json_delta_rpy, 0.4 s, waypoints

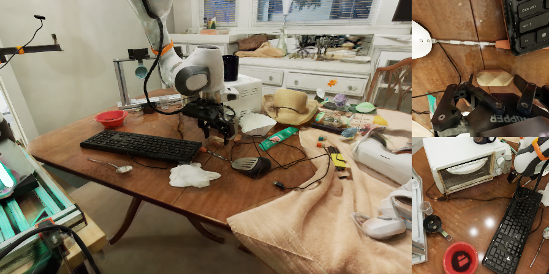R 591 -185 15, 12 1 -99, -5 100 0, 89. Camera 11 -654 417, 66 60 -46, 66 -75 -3

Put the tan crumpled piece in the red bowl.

{"arm": {"position": {"x": -0.4, "y": -0.5, "z": -1.6}, "rotation": {"roll": -0.1, "pitch": 0.1, "yaw": -0.6}, "grip": 0.55}}
